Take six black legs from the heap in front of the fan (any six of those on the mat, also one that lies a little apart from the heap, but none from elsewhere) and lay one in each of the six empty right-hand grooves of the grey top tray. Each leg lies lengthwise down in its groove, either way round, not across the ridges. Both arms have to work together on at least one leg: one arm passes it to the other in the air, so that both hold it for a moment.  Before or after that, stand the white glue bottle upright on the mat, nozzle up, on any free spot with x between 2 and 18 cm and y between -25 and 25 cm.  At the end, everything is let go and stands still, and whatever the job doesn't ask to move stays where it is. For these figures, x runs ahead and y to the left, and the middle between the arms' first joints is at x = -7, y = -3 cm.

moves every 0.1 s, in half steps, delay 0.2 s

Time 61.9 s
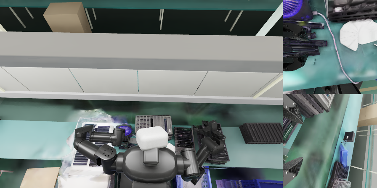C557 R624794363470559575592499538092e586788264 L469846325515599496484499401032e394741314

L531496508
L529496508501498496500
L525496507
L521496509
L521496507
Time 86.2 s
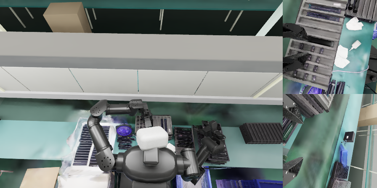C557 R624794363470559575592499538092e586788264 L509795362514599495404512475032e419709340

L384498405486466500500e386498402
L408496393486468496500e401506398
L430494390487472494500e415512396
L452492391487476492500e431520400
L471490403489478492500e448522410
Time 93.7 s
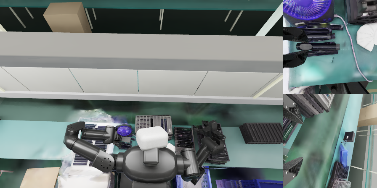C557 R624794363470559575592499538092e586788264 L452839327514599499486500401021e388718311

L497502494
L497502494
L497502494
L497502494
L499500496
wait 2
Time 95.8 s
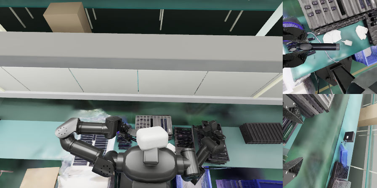C557 R624794363470559575592499538092e586788264 L478791328526596490459502409021e389700310

hold
hold
L505498507e503496505
L515496522502506498490e510492515
L530492548505512497490e522486529
L543490568507516495490e534480545
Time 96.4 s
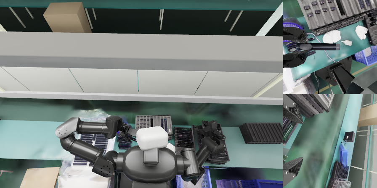C557 R624794363470559575592499538092e586788264 L479790329526596490457502410021e391698313

L557488582509522495490e547478557
L568488590511528495490e561480569
L582492594511536495490e575482575
L591496591512542498490e588488579
L599500586514546500490e598496578
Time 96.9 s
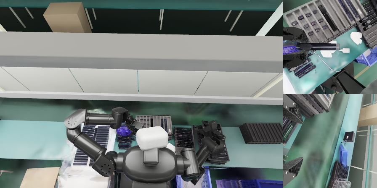C557 R624794363470559575592499538092e586788264 L495788348528595491438511422021e403695326

L605502573512550502490e607504573
L607508559512552504490e614512566
L605514547514552504490e616518556
L601518532513552506490e613524546
L592518521511550508490e608528535
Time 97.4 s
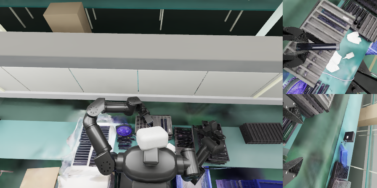C557 R624794363470559575592499538092e586788264 L519790365522597491410516459021e428695342

L583518511509546507490e601530526
L572518506509538505490e587528516
L558516502507532505490e571524510
L543510498505524505490e554520505
L528504500504512503490e532514502
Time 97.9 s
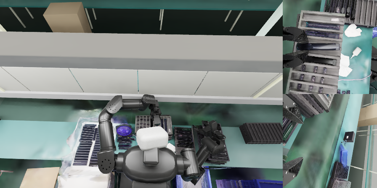C557 R624794363470559575592499538092e586788264 L537795368511599493401511498021e450700349

L516500500e514506500
L508498501
L504498501
L504498499
L504498499
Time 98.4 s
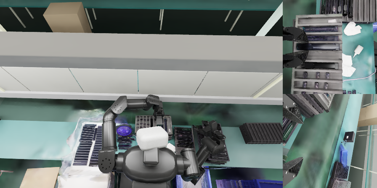C557 R624794363470559575592499538092e586788264 L540796368510599494401510504021e456703349

L502498498
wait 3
L500504500
L500508500
L500510502
L498512502e493528505
L498512502e491532505
L500510498
L502508500
L500510502
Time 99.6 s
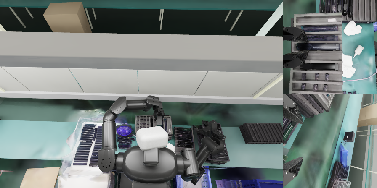C557 R624794363470559575592499538092e586788264 L540798367510599494401510504021e455707350

L499510504
L498512502e494526503
L496514501e494530503
L500508498
hold
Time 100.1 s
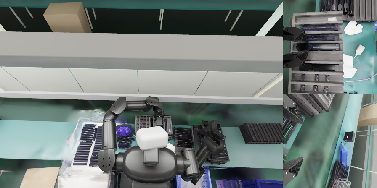C557 R624794363470559575592499538092e586788264 L540801368510599494401510504021e455710350

hold
hold
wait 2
L498500502500500500514
L500500502500500500510
L500500502500500500508
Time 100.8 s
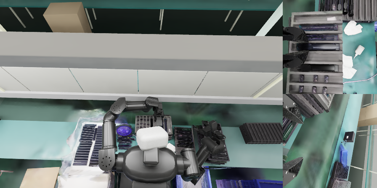C557 R624794363470559575592499538092e586788264 L540801368510599494401510504022e455712350

hold
hold
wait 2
L498488498
L495476495
L495468495
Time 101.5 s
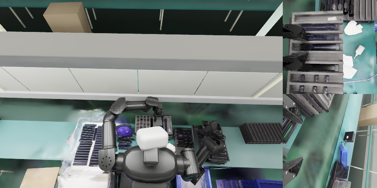C557 R624794363470559575592499538092e586788264 L540801368509599494401510504029e454711350

L496470497
L498482500e490504501
L498492502e494508501
hold
hold
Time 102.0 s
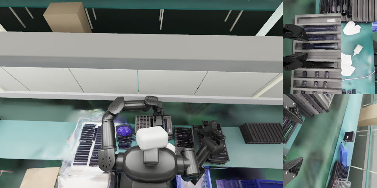C557 R624794363470559575592499538092e586788264 L539796367509599494401510504029e452710350

hold
L496500499e494500499
L480500499498494500500e478498499
L458500500496488499500e456494496
L434498499496482501500e434490493
L412500494495476503500e415490486
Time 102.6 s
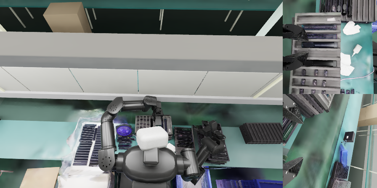C557 R624794363470559575592499538092e586788264 L536795367511599493401511500029e446710349

L396502482494472503500e400490478
L385502468492470503500e387490467
L381500456492468501500e381490456
L383500442490466501500e381494441
L387498428490464501500e384498432
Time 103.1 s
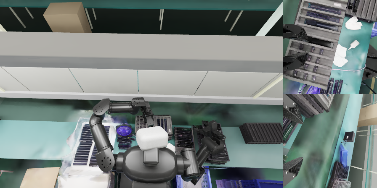C557 R624794363470559575592499538092e586788264 L511794362512599491404509474029e423708342

L396496415490466499500e390502420
L408494405488468498500e399506414
L420494402488468498500e409510409
L435494402490472497500e424514409
L450494404490476497500e435516412
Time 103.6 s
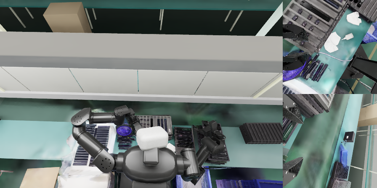C557 R624794363470559575592499538092e586788264 L487792342517598486417506445029e398709324

L462494412490478497500e450516421
L473494428492482497500e463514432
L483496445496488497500e475512448
L490498466498494498500e486508470
L496500483e494504487
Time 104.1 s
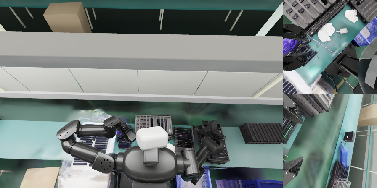C557 R624794363470559575592499538092e586788264 L478790323522596484428505431029e386712307

L499502496
hold
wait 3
L498502498
hold
hold
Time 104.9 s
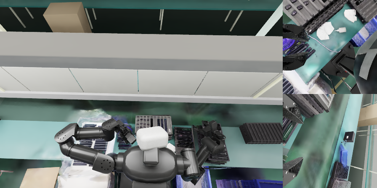C557 R624794363470559575592499538092e586788264 L478790322523596484428505431029e384713304

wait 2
L501510504498494500500e500504500
L500536518497478494500e495516489
L491570537495460489500e488530470
L460610541491442493500e484542453
L423646530490432501500e482542441
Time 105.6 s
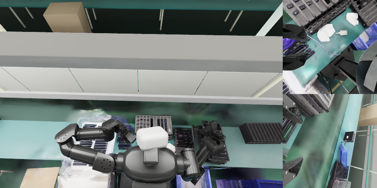C557 R624794363470559575592499538092e586788264 L478797326529595487439508421029e383716300

L382668504491432509500e483534431
L351670470489438519500e486522427
L340654442491446525500e489512434
L360618433493462525500e493504449
L405570443494478517500e497500465
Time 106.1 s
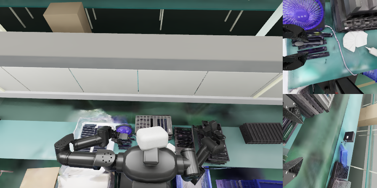C557 R624794363470559575592499538092e586788264 L449835328525597500490502401029e379723287

L459528472497492508500e498500484
L490506497
hold
L499500504
hold
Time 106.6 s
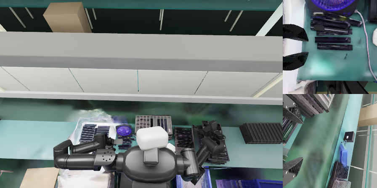C557 R624794363470559575592499538092e586788264 L438844320517598499499499400029e379724282

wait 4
L507504509
L514510516
L516512518
L514510518
L512508518
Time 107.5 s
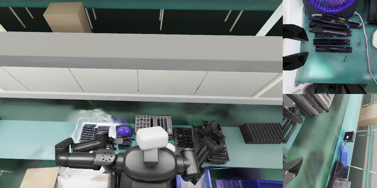C557 R624794363470559575592499538092e586788264 L439846323517598499499499400029e379725286

L512506518
L511504520
L508508515
L503510510
L501510504
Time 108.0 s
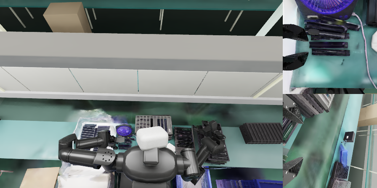C557 R624794363470559575592499538092e586788264 L442848326517599499499499400029e381726292

L504510503
L504510503
L502510500
L502508500
L502508500
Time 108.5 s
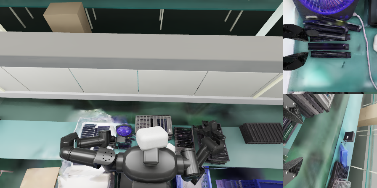C557 R624794363470559575592499538092e586788264 L442851326517599499499500400029e382727295

L504508501
L506506499
L510502497
L512500500
L514498502
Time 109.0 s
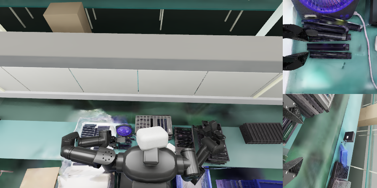C557 R624794363470559575592499538092e586788264 L442853326517599499499499400029e382728297

L516496504
L512496504
L510498503
L508498503
L506496503
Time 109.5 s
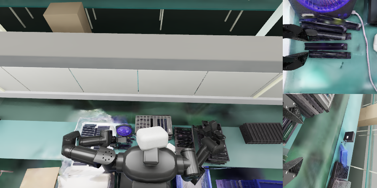C557 R624794363470559575592499538092e586788264 L444853326517599499499499400029e383728298

L504496503
L503496505
hold
hold
hold
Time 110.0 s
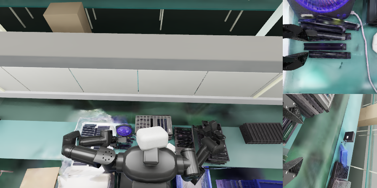C557 R624794363470559575592499538092e586788264 L444852326517599499499499400029e383728298

hold
L502500500500498500479
L502500500500498500479
L500500500500500500484
L500500500500500500489
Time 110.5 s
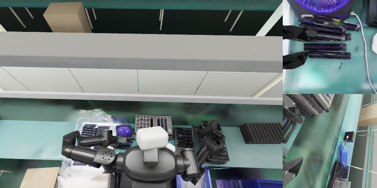C557 R624794363470559575592499538092e586788264 L444852326517599499500499400020e383728298

L500500498500500500489
L500500498500500500489
L500490500
L500478500
L500470502
L499468504
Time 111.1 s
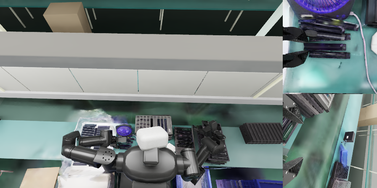C557 R624794363470559575592499538092e586788264 L445850326517599499499499400020e382728297

L499468506
L499468506
L499468506
L499476506
L499486506
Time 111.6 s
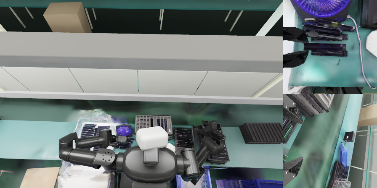C557 R624794363470559575592499538092e586788264 L445843326517599498499499400020e381726293

L499494504
L499498504
L499498504
L499498504
L499498504
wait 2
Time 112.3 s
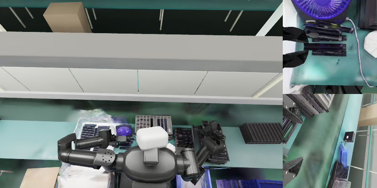C557 R624794363470559575592499538092e586788264 L445841326517598499499499400020e381725292

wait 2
L511492506500502498490e500500502
L540470516501510492490e503496510
L578438523500522484490e505492521
L606408524499534478490e508486531
L613386515501544480490e509480540
L608372505502552484490e512476544
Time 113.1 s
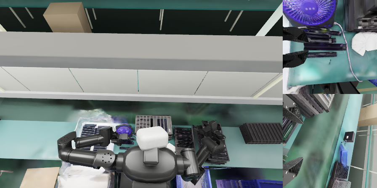C557 R624794363470559575592499538092e586788264 L458830330527596495486499401020e381723295

L594366493506558489490e512470542
L567374479507558495490e513464538
L541390469508554501490e512460532
L520412470509548507490e511464526
L505436475507538509490e509470519
